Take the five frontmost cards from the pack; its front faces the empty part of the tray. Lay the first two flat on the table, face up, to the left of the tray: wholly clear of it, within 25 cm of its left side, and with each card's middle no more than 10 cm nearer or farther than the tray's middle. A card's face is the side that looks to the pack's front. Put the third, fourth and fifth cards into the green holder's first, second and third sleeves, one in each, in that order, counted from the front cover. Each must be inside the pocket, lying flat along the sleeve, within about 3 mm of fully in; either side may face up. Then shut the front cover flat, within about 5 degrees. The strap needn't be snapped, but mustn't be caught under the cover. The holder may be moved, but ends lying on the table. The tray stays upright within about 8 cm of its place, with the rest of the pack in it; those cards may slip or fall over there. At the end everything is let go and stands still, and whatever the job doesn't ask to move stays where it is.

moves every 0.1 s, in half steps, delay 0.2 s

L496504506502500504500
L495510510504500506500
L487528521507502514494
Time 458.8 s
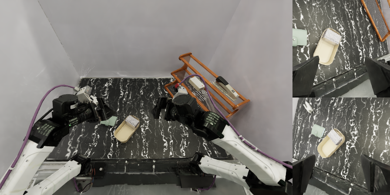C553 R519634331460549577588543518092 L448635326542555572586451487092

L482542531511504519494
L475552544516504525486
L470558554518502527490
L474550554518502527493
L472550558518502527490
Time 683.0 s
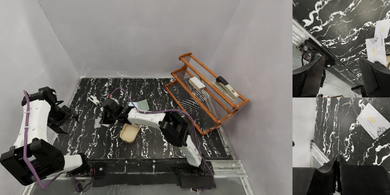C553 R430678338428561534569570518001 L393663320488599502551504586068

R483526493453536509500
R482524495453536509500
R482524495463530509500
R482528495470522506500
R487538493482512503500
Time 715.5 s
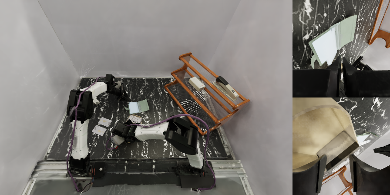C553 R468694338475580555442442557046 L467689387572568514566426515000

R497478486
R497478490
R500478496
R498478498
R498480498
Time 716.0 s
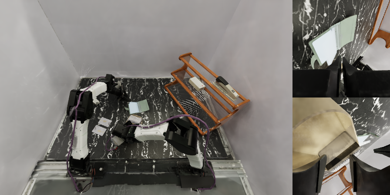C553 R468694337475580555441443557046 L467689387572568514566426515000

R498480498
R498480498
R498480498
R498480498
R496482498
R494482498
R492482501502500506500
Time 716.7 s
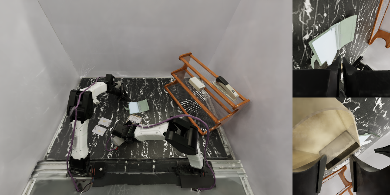C553 R468694336477581554440445558046 L467689387572568514566426515000

R490482503503500508500
R490482503505500508500
R490484503505500508500
R490484503505500508500
R490484503504500506500
R492488503502500506500
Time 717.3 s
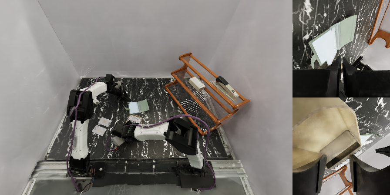C553 R469693336477582553440446558046 L467689387572568514566426515000

R494492502
R496496502
hold
hold
hold
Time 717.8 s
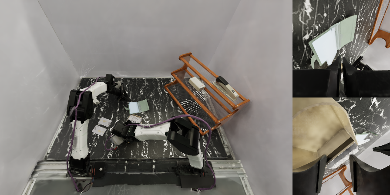C553 R468691336475581554441443558046 L467689387572568514566426515000

hold
R502506498498508504493
R502512496497514510493
R504516496493518513488
R506522494493520515492
R508522495493516509495
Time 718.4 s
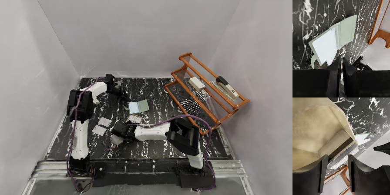C553 R468691336474580554445442560039 L467689387572568514566426515000

R508522495494510504500
R510522495496506500500
R510522495
R510522497
R512522497496500494500
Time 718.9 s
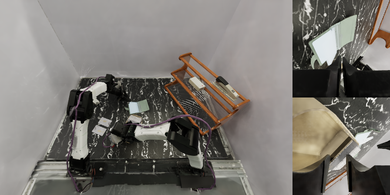C553 R467691336473579555454439565033 L467689387572568514566426515000

R512522497496500494500
R512522495498500494500
R512520497498500494500
R508516497
R502510500
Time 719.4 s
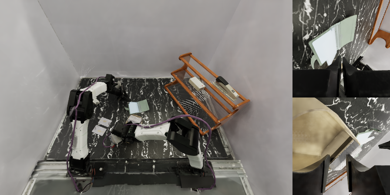C553 R468692336473580555454440565033 L467689387572568514566426515000

R500508500
R500508500
R500506500
hold
hold
hold
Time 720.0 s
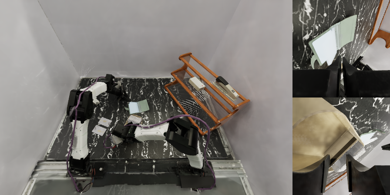C553 R469694336475580554453441566033 L467689387572568514566426515000

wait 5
R500498500496506506500
R500500498493514511500
R500500500491522517495
R500500500489526521495
R498498500488528523493
R498496502488530523500
R499492508490530523494
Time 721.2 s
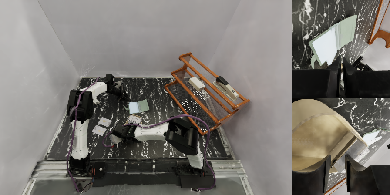C553 R469695335474581553464441572027 L467689387572568514566426515000

R499492510489530521500
R501492508489528519495
R501494508489528519500
R502494506489526517500
R504496506491524515500
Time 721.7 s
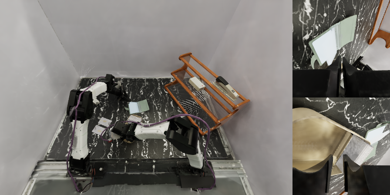C553 R469694336472581552483443580019 L467689387572568514566426515000

R504494506493516511500
R502494506496510506500
R502492506498506504500
R502492506
R502492506
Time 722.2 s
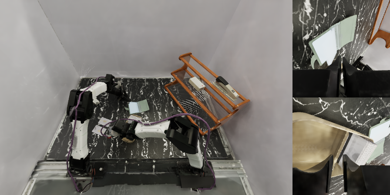C553 R470695337472581551493445583019 L467689387572568514566426515000

R500492506
R500492504
R498492502
R498494502
R498494500
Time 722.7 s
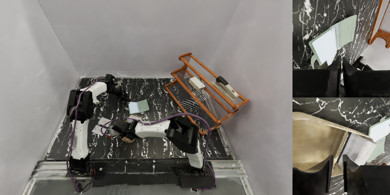C553 R470694337473581552495445584019 L467689387572568514566426515000

R498494500
R500496500
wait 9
R500498498496508506500
R500498498493516511500
R500498498489524517494
R498496500487530521494
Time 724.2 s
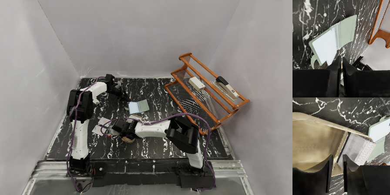C553 R470694337472581552497446584019 L467689387572568514566426515000

R496492502487530521493
R494490502488530523500
R492490503487528521500
R494492502487528521500
R494492502489526519500
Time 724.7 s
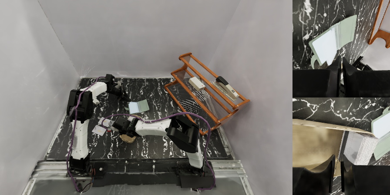C553 R471694338472582551515452586011 L467689387572568514566426515000

R494492502489524517500
R496494500493516513500
R494492500495510508500
R496494500496506506500
R496494500
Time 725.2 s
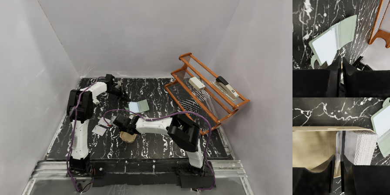C553 R472693339472582550531458585011 L467689387572568514566426515000

R496494500
R496494500
R496494500
R496494502
R498496502
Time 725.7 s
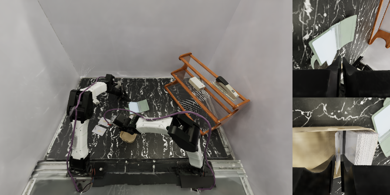C553 R472693339472582550533460585011 L467689387572568514566426515000

hold
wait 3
R500502496
R497500492
R497500492500498498489
R497498492502498498489
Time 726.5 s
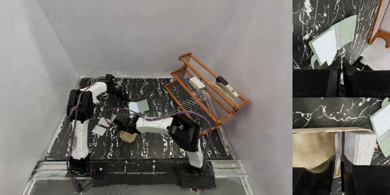C553 R471693339471582550534460585011 L467689387572568514566426515000

R496498494
R498502494
R498502496
R498502496
R500502496
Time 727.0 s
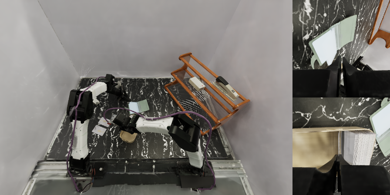C553 R471692339471582550534460585000 L467689387572568514566426515000

R500502496
R502496494
R501488492500500498500
R501474492
R502462496
R498450498
R500448498502500502500
R502464498
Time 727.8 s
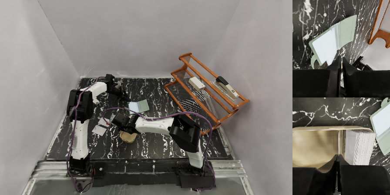C553 R471689338472582549533460586000 L467689387572568514566426515000

R504480498
R504492498
hold
hold
hold
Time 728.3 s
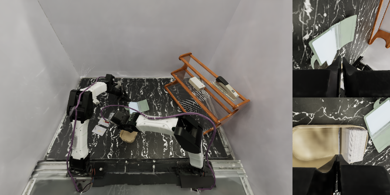C553 R470684338471582549533460586000 L467689387572568514566426515000

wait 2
R506486496500502496500 L504512506502498500500
R513476491500502494500 L509524509506498500500
R507454487 L513542509
R503438488498502498500 L514558505
R496440498498504506500 L508562501
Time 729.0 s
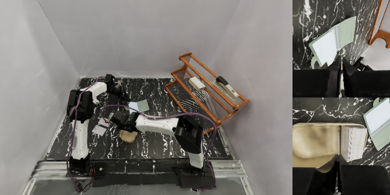C553 R471682337473582550533460585001 L467689388573567515566426514000

R497452510497506514500 L502562502496498502500
R503472518492512523500 L498566498492498503500
R504484524484516531500 L496570496490498503500
R508492535479520540500 L493574492490498503500
R511500543475524546500 L493572488490498503500
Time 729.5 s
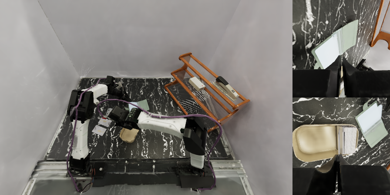C553 R470671337468580551538462584001 L468692389573566518565425511000

R515508545473524548500 L495564488490498503500
R511510545471522548500 L497554490490498503500
R509510545471520550500 L497548492490498503500
R507506546471518550500 L497546492490498503500
R507506546469518550500 L497548492490498503500
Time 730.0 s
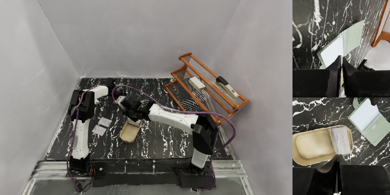C553 R477668346458577548559483579001 L468696388573566517565425512000

R505506546469518550500 L497548492490498503500
R505508544467516550500 L495544492490498503500
R507510542467516550500 L495530492492498503500
R507512542465514551500 L498512496
R507512542465514551500 L498506496
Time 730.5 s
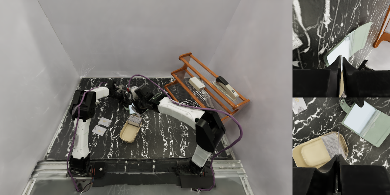C553 R484669357447573544573512568001 L468701387573567515565426514000

R507518544463512551500 L498508496
R507528548461512549500 L498506498
R509544549459510545500 L498506498
R510558551455508543500 L498506498
R512562551455508543500 L498506498
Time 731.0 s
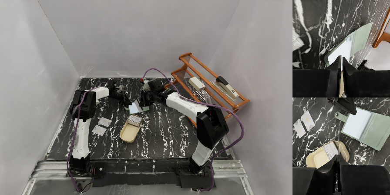C553 R490668367435564541574542552001 L468701387573567515565426515000

R510556553455508545500 L498506498
R510548557459506545500 L498506498
R508542560459506545500 L498506498
R508538560463506543500 L498506498
R508540556465504541500 L498504498
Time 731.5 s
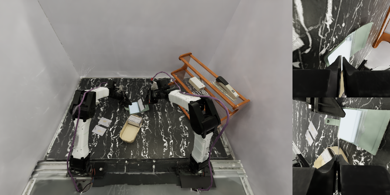C553 R496681377427560533568568528001 L468701387573567515565426515000

R505540542472502532500 L498504496
R500542534480500525500 L498504498
R491540517489496519500 L500504496
R482538507495494514500 L498504496
R480536501499492512500 L498504498
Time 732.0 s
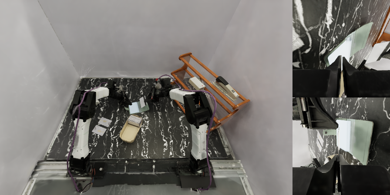C553 R498689386421554529559581508001 L468701387573567515565426515000

R484532499499492510500 L498504498
R486536497499492510500 L500504498
R483538491499492508500 L500504496
R481542489497490508500 L498504498
R481546485496490506500 L498504498
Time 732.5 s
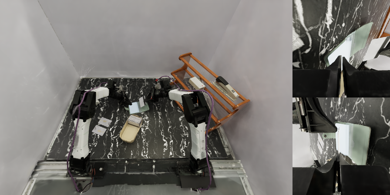C553 R497691388420553530557582508001 L468701387573567515565426515000

R483550483494490506500 L498504498
R487546485494492506500 L500504496
R491540487494492506500 L500504498
R495538486494492506500 L500504498
R497538486494492504500 L498504498
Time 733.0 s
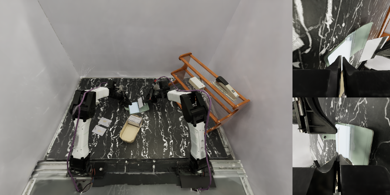C553 R495692388420552530556582509001 L468701387573567515565426515000

R497538486494492504500 L498504498
R497538486494492504500
R497534486494494504500
R499522486496494504500
R499508490
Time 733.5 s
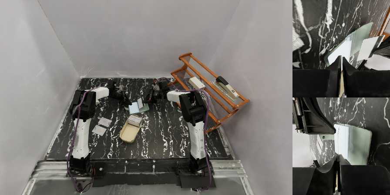C553 R494695387419551528555583508001 L468701387573567515565426515000

R500498496
hold
hold
hold
hold
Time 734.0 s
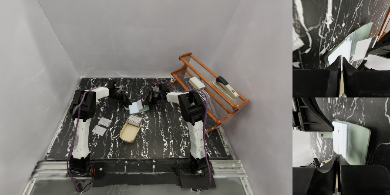C553 R494697386417550526553584509001 L468701387573567515565426515000

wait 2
R500500502
R498502502502502500500
R498504502
R496508500
R494506502
R492506503
R492506501
R490510501
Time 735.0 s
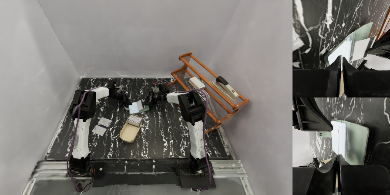C553 R494698386417549526553584509001 L468701387573567515565426515000

R490512499
R488510499
R488512499
R490514499
R492514501
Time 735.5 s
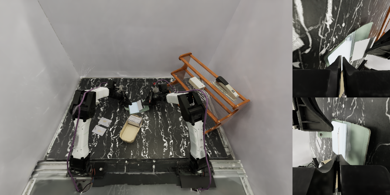C553 R493698385417549526553584511001 L468701387573567515565426515000

R492512501
R494512500
R494510500
R494510500
R494508502
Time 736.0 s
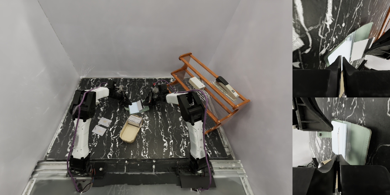C553 R493698385417549526553584511001 L468701387573567515565426515000

R496506502
R498506502
R498504502
R498504502
R498504500
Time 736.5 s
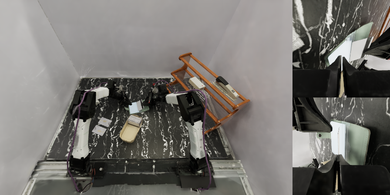C553 R492699385417549526553584509001 L468701387573567515565426515000

R498504500
R498504500
hold
hold
hold
R500504500500498500509
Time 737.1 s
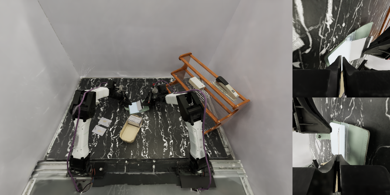C553 R492699386417549527553584509001 L468701387573567515565426515000

R500506500
R496510500
R494510498
R490514497
R488516497
R484520495
R481522491
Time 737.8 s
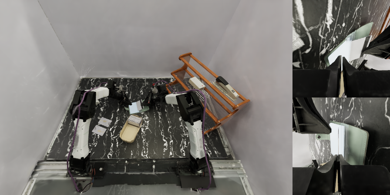C553 R492700386417549527553584509001 L468701387573567515565426515000

R477522490
R473524486
R475522486
R469524484
R467526482
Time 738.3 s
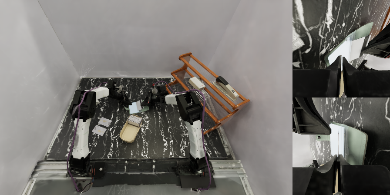C553 R491701386416548527552585509002 L468701387573567515565426515000

R467526482
R469524482
R475524482498498494500
R483522483498498494500
R489522483496498494500
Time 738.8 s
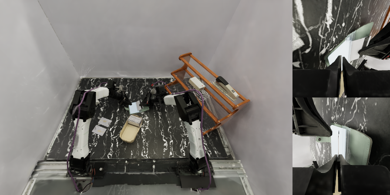C553 R488701386416547528551585510002 L468701387573567515565425515000

R491520483496498496500
R493520482496498496500
R493518484496498496500
R495518484494498496500
R495518484494498496500
